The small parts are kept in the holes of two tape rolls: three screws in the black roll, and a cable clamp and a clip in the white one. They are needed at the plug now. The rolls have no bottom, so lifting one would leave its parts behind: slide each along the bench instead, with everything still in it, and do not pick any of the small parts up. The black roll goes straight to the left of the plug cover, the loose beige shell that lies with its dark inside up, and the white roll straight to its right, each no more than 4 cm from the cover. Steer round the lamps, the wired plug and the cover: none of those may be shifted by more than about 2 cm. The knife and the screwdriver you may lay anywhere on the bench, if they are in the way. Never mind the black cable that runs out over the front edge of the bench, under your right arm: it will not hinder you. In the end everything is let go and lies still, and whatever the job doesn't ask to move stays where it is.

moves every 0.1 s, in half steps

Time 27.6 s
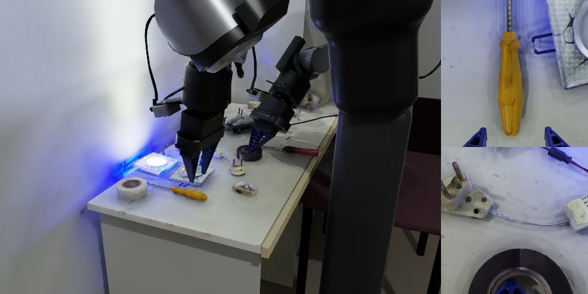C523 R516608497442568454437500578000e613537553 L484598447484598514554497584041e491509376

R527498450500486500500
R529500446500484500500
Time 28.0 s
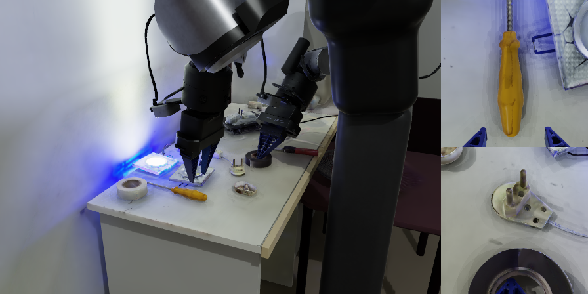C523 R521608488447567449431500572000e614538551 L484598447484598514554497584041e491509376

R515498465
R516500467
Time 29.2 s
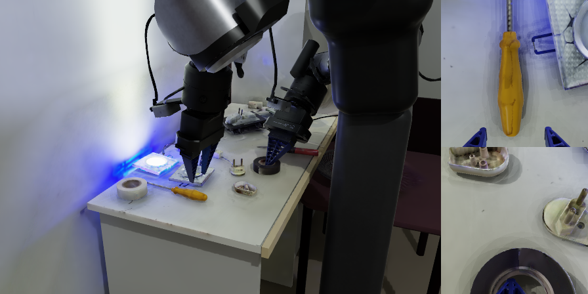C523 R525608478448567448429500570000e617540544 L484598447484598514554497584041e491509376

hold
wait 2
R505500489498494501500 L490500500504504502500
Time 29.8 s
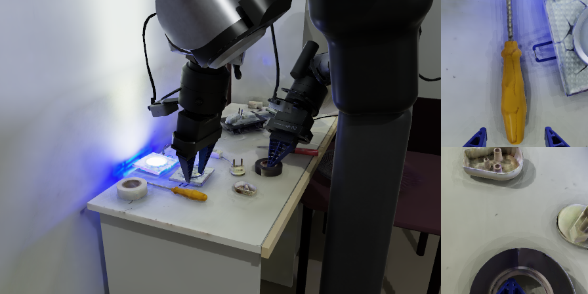C523 R526608475450566444425500567000e615541545 L481598447482596519558494582040e492507374

R508502458498478501500 L453504503519516516491
R506502452501474502500 L451504499520518518486
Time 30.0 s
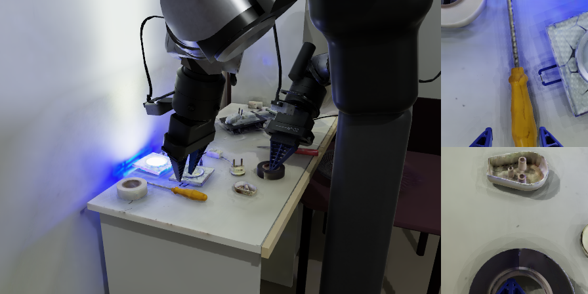C523 R527608470455566440420500560000e611542546 L476598448477593528563493577032e494504370

R507502449501474502500 L450504498518518519491
R505500448498472501500 L448504499518518519488
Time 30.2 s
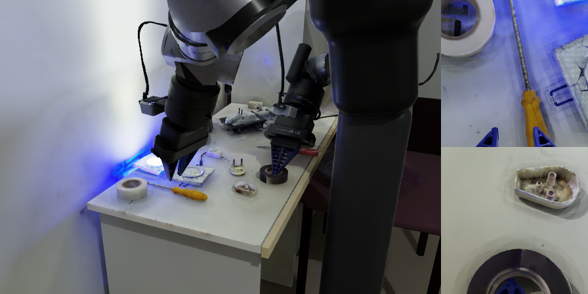C523 R528608465461566435415500552000e606543547 L471598448473589536569492572024e496502368

R504500449498472501500 L448506499518516519492
R498500451499474503500 L447506497517516522488
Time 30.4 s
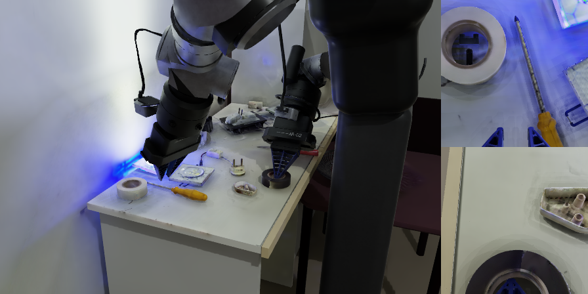C523 R528608459468565431410500543000e600545547 L465599449469584544574493566017e498501366

R498500448498474501500 L449506496516516523491
R495500450498478501500 L449504496515514521491
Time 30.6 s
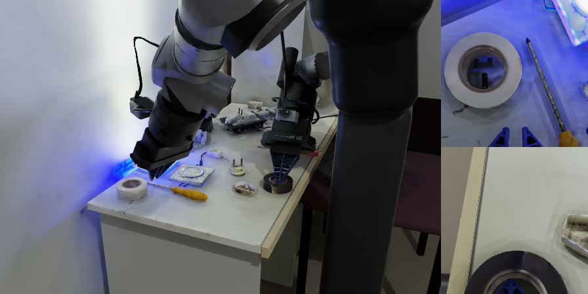C523 R529608455473565429407501536000e596546547 L461599449465579550578495562011e499501364

R491502451499482503500 L450504498515514521495
R488502450498488501500 L464504500512510518493
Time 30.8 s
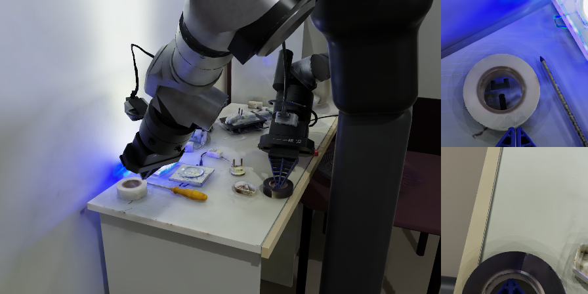C523 R528608448477564426404500529000e590548544 L455599449461572557582499557002e502503363

R483500451498492501500 L476506497508506512500
R475500456 L488504501505502504500
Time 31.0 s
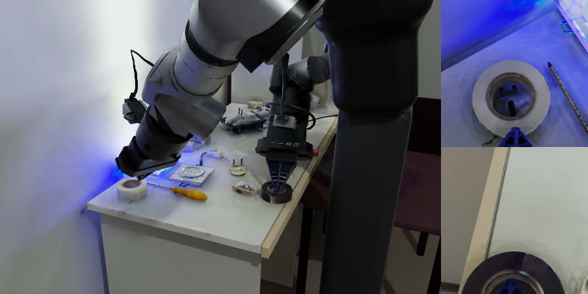C523 R526608443479563425404500527000e586549540 L453599449460570560583500556000e503505363

R469502458 L494502499
R462502466500498500500
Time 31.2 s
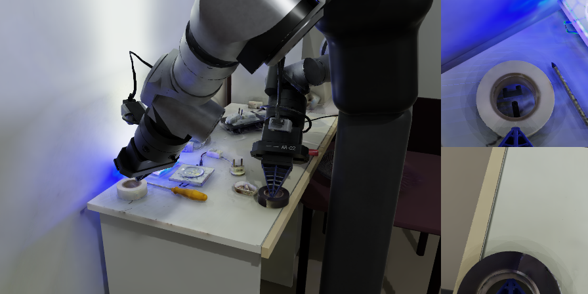C523 R523608439480563425404500527000e583550536 L453600448460570560583500556000e503505363

R458502471
R449502482501502502500
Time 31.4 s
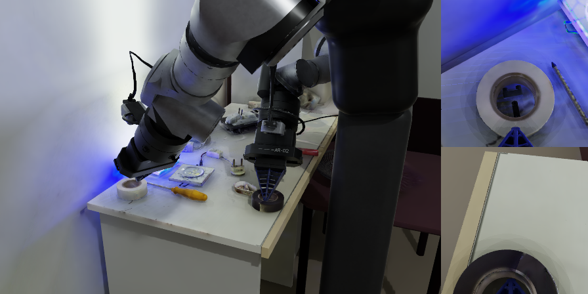C523 R518608436480563425404500526000e578551533 L453600448460569560583500556000e503505363

R445500487501506502500
R444500500500512500500e464496493
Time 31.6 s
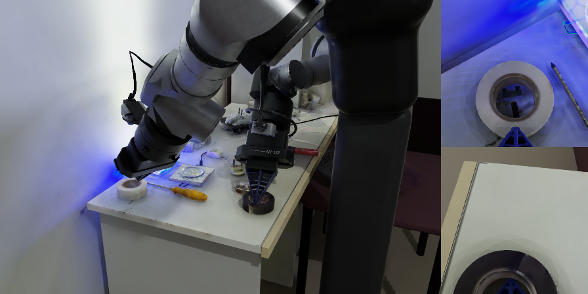C523 R513608435478563426404501529000e575550531 L453599449460569560583500556000e503505363

R448500509500514500500e470494501
R468502510503508501500
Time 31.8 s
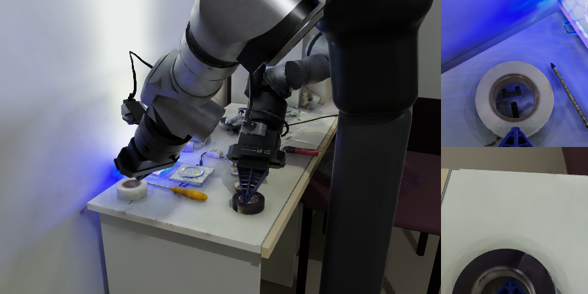C523 R509608435475563427406501533000e573550531 L453600449460569560583500556000e503505363

R474502511503506501500
R473500514501506502500
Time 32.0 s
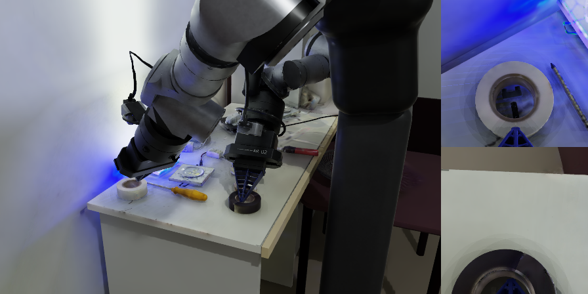C523 R507608436473564428406500535000e572550531 L453600449460569560583500556000e503505363

R474500515501508502500
R479500512500506500500e483494511
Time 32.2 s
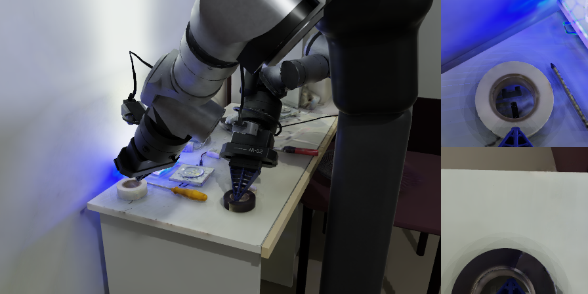C523 R504608437471564428407500538000e571550531 L453600449460569560583500556000e503505363

R483500507500504500500e480492514
R487502506
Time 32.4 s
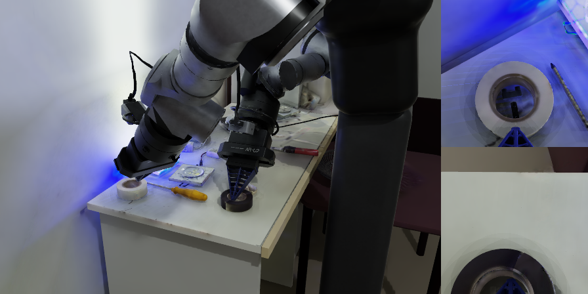C523 R503608438470564429408500539000e569549532 L453600449460569560583500556000e503505363

R492502506503502501500
R488502508502504499500
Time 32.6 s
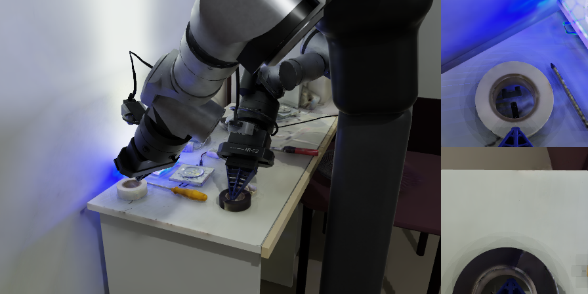C523 R502608438470564429408500539000e569549532 L453600449460569560583500556000e503505363

R486500507
R486500507501504502500e485492513
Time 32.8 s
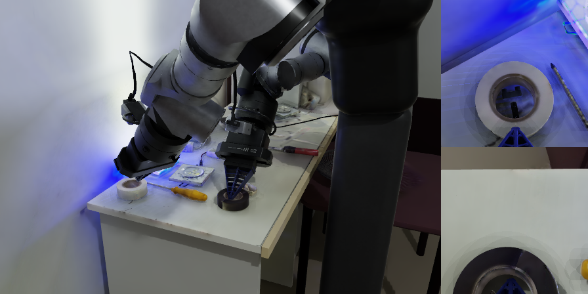C523 R501608439469564430409501541000e568549532 L453600449460569560583500556000e503505363

R489498505e485492513
R497500502
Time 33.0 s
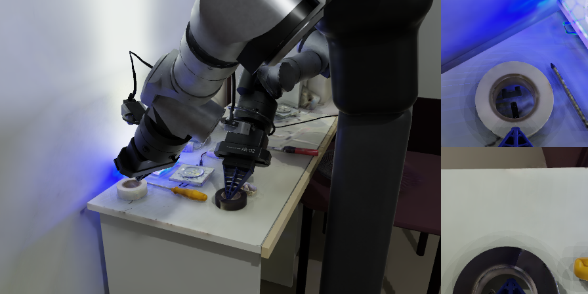C523 R501608439468565430409500541000e567548534 L453600449460569560583500556000e503505363

hold
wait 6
R502492503 L496502505
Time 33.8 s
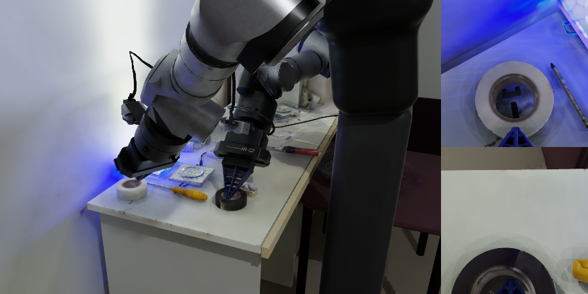C523 R500608440468564430409500541000e567548534 L453600449460569560583500556000e503506363

R505482507 L491504511
R512468518499502498514 L484512523
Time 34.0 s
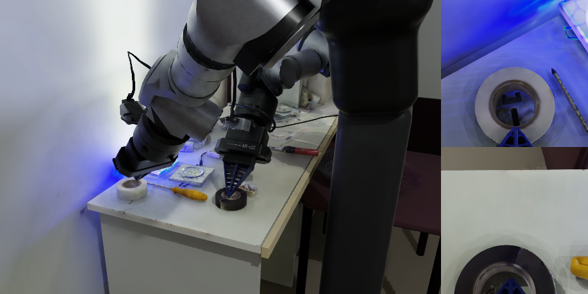C523 R501606441468565431409500541002e568548535 L452600450460569560583500556000e502507364

R519462528499504498506 L479518529
R525470544500508500507 L483522524
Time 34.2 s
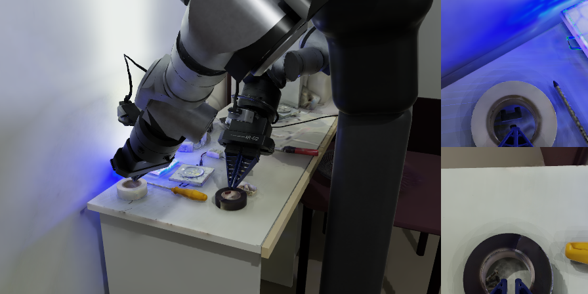C523 R503602445467565431410500543007e571547539 L450602454460569560583500556000e500509367

R530478555500510500500 L489524512
R526488545502508499500e538492537 L495520506
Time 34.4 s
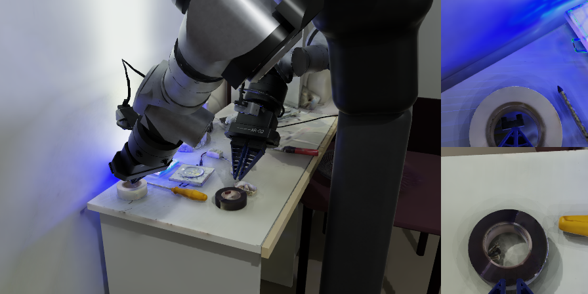C523 R506601451465566433411500546010e576547543 L449604455460569560583500556000e499511368

R525486544500510500512 L498514504
R531484552500510500511 L498512501
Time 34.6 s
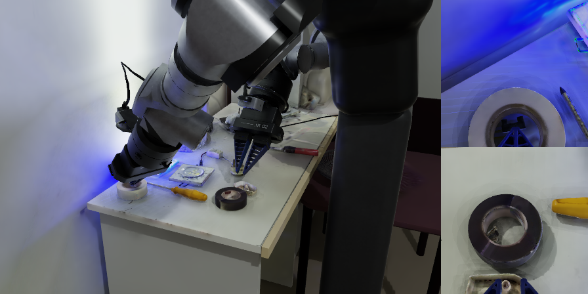C523 R509600456463566435413500549018e580546547 L448606455460569560583500556000e499512369

R535486558501512497506 L500512500
R532484558501512497511 L505508494
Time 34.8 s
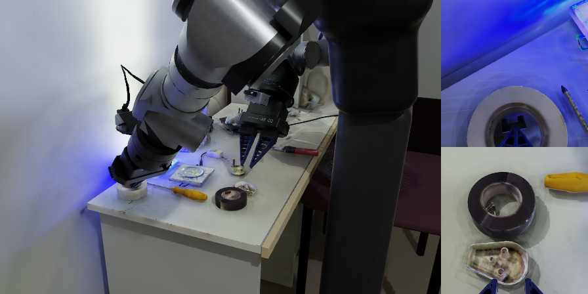C523 R512599462460567437415500553023e586544551 L448607455460569560583500556000e500513369

R533484560500512500511 L510504490
R532484561500512500506 L511500488
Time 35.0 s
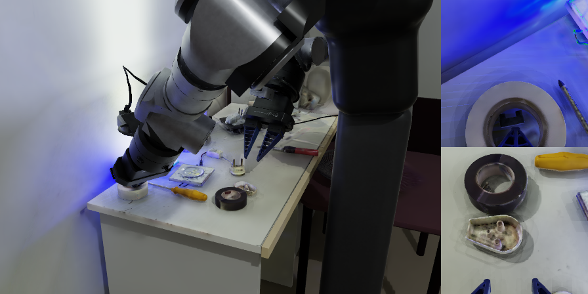C523 R515597469458567439418500557030e592541555 L449607454460569560583500555000e501513369

R533484560499512498512 L514500481
R532484561500512500511 L517500476
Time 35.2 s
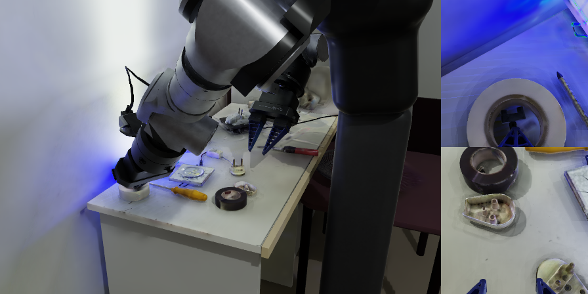C523 R518596474456567440419500559035e596539558 L450607453460569560583500555000e501513368

R532484558500512500506 L519502475
R532484558500512500511 L528502471499502498500
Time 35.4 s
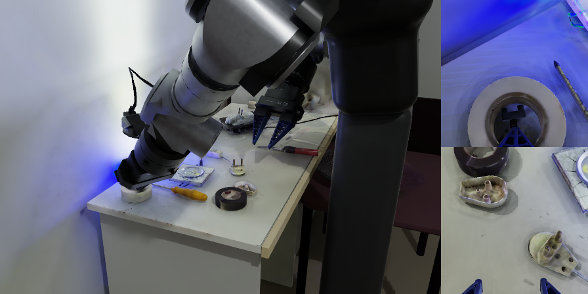C523 R522594481453567443423500563043e604533562 L453606450460569561584500555000e504512365

R532484561500512500511 L538504467
R532486561500512500506 L541504465
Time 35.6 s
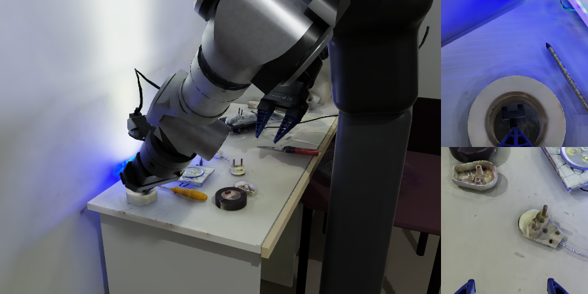C523 R525593488450567445426499567051e609528565 L456606447461569561584500554000e507511363

R533486560499512498511 L544504465
R533486560499512498511 L543502463
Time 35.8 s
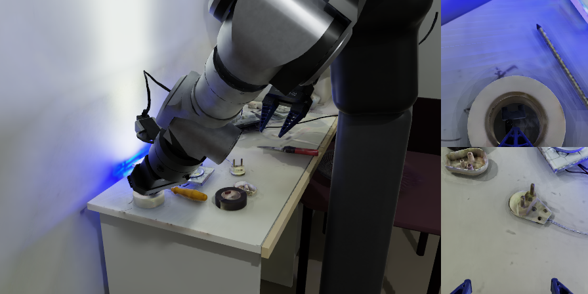C523 R529592494448567447428500570058e614522568 L461606444461569561584500554000e511510360

R530486557500510500506 L541504465499502498500
R530488555500510500508 L547502463
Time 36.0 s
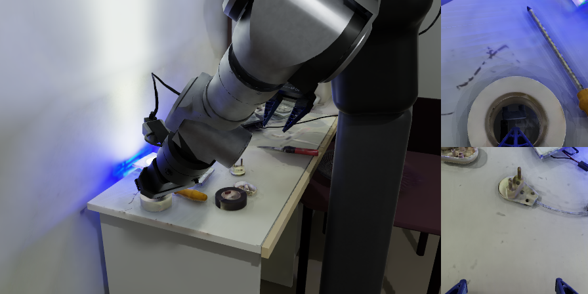C523 R532590500446567449431500572063e618515571 L465606441461569561584500553000e515509358

R531488556500512500507e540434512 L557504456
R520492532500508500500 L540504470
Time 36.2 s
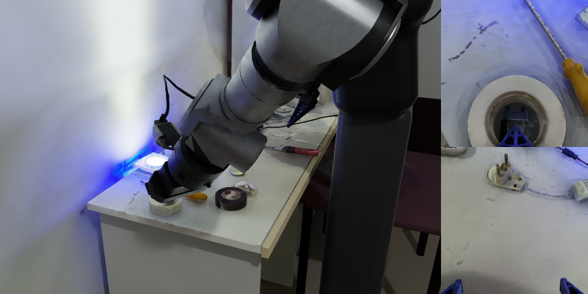C523 R534589506444567451434500575068e621509572 L470606437462569561585500553000e520508355

R511496517 L541504472
R509494513498502501500 L554502463500502500500
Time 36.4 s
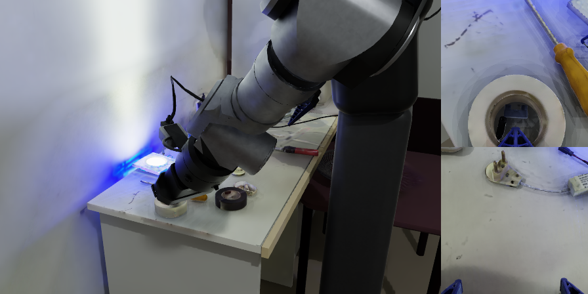C523 R535589507444567451434500575068e622507572 L474606434462569562585500553000e524508354

R508498512 L542504473
R503502505 L541506472
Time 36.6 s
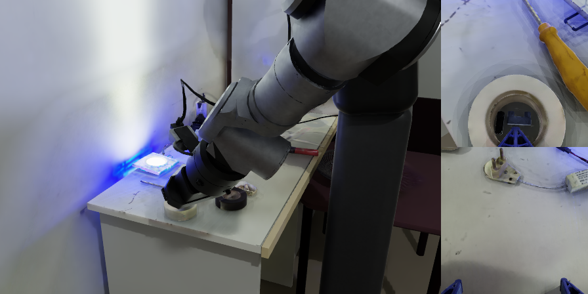C523 R536589508443567452435500576068e622505573 L478606432462569562585500552000e529507352

L554504465
L545506474
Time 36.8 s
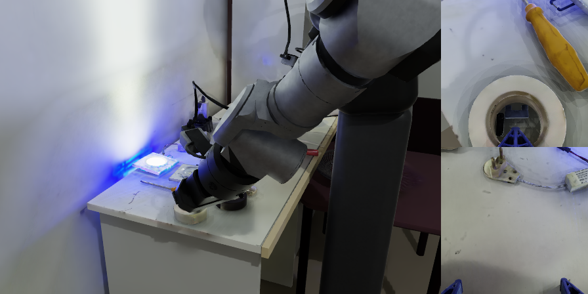C523 R536589508443567452435500576068e622505573 L483606429462569562585500552000e534506351

L544504475499502498500
L555502470
